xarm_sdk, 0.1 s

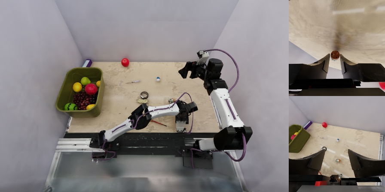R 425 -181 330, 80 51 -31, 47 -86 -21, 86. L 258 -223 31, 13 -28 -95, 3 96 -28, 33. Camera -163 31 953, 51 4 -86, 9 -100 1
right.set_servo_cartesian([425.3, -180.8, 330.1, -146.7, -68.0, -2.7])
right.set_gripper_position(850)
left.set_servo_cartesian([258.3, -223.0, 31.0, -163.8, 7.6, -179.9])
left.set_gripper_position(328)

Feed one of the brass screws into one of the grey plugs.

right.set_servo_cartesian([424.4, -156.4, 320.8, -154.1, -66.7, 9.5])
right.set_gripper_position(795)
left.set_servo_cartesian([254.6, -214.1, 90.1, -156.9, 7.3, -177.2])
left.set_gripper_position(0)
